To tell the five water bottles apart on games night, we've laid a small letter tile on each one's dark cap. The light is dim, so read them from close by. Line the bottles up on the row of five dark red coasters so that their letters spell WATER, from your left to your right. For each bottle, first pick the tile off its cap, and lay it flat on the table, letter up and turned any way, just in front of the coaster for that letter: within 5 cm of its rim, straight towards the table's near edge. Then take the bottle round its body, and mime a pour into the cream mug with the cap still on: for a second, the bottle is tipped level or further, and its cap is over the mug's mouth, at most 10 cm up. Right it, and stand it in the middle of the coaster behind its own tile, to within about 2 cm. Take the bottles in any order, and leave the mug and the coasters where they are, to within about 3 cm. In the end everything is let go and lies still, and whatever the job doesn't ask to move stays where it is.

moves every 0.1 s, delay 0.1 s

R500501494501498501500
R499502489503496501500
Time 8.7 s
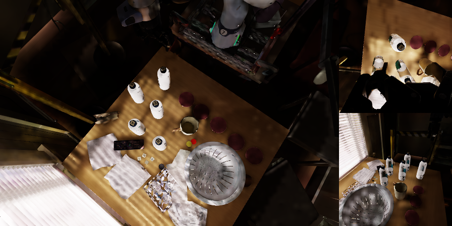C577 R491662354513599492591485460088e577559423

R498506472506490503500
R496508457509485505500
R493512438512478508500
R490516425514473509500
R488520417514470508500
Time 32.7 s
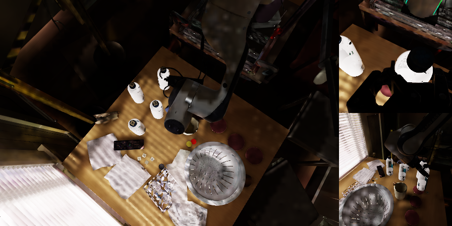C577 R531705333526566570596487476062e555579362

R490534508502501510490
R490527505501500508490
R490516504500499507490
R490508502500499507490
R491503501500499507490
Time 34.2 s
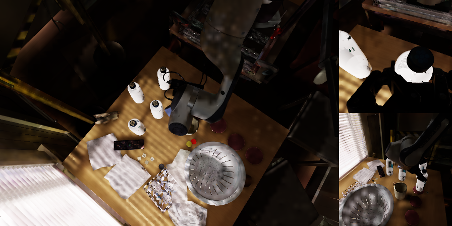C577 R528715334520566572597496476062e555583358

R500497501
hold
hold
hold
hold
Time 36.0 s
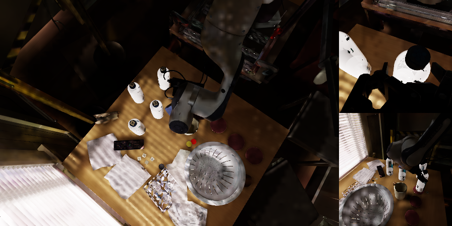C577 R528716334520568571597497476088e555582358

R487475457
R478467452501502500500
R473464453501503500500
R456461468501506500500
R440458482500509501500
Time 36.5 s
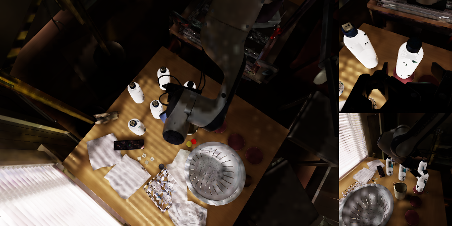C577 R520702321519570569597499474088e553583358

R423462497498511500500
R413467507496511500500
R408475515494509500481
R408482518494508501481
R411490519493507501467
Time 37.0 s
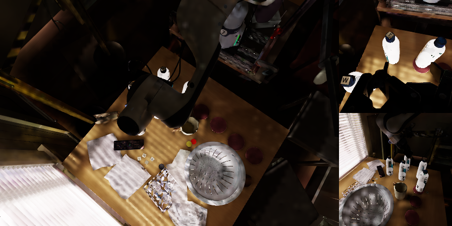C577 R488687325525576560591502460075e545584362

R414497518492506501477
R427509513493504501475
R438519508493503501485
R459532499494501500492
R475541492496500499500
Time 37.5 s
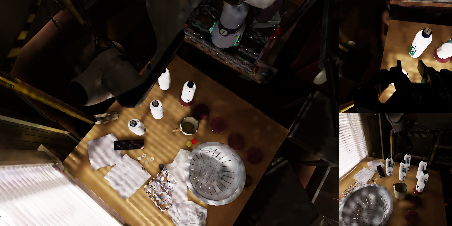C577 R462686335526582551588503452040e536588365

R488540488497499498500
R495535487497499498500
R497525487497499497500
R498515488497499497500
R498510489497499498500
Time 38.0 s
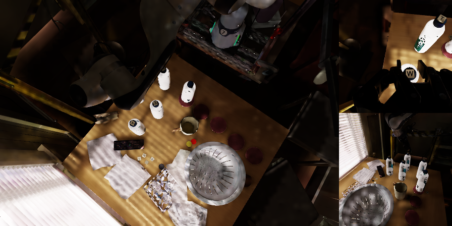C577 R459695335525582551588503452040e532592363

R498508489497499498500
R498508489497499498500
R499508490497499497500
R499507491498499498500
R498506494
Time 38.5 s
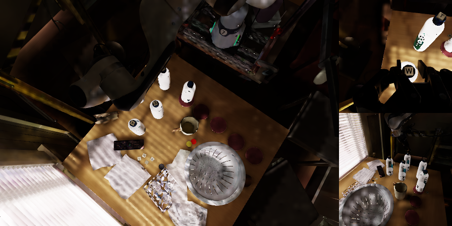C577 R459696333526583550588501453040e532593363

R498504497
R499502499
hold
R501498502
R501497502
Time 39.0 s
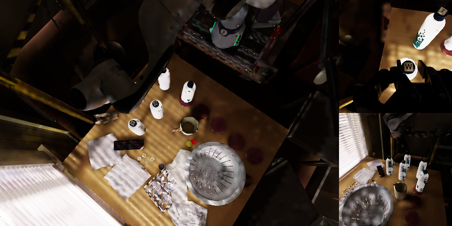C577 R458698332526583550589500454040e531595361

R501497503
R502498502
R502498502
R502498502
R503498501
R503498501
R502501501500500499487
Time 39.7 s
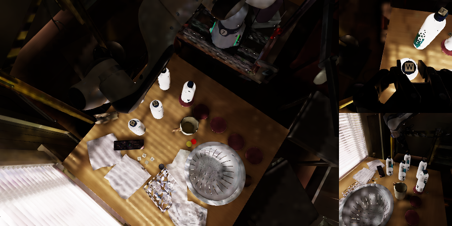C577 R458698332526583550588500453040e531595362

R502504501500500499487
R502504501500500500491
R501504501
R501504501
R501504501
R501504501
R501504501
R501504501500500500472
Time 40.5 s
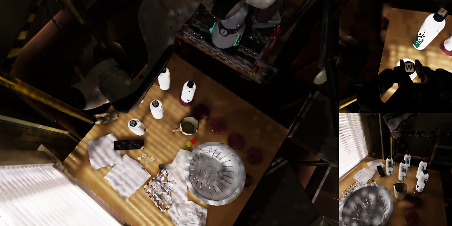C577 R459698332526583550588500453028e531595362

R501502500500500500472
R500502500500500500476
R500501500500500500482
R500501500500500500482
R500501500500500500482
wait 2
R500494499
R500488499
R505477498
R510466496499501500490
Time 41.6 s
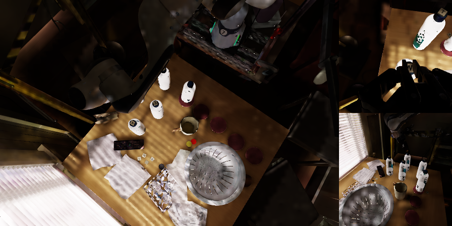C577 R459698332527583550588500453018e532594362

R528464489499503501490
R545467482498506501490
R569479475498509502490
R585489472498511502490
R594498472499512503490
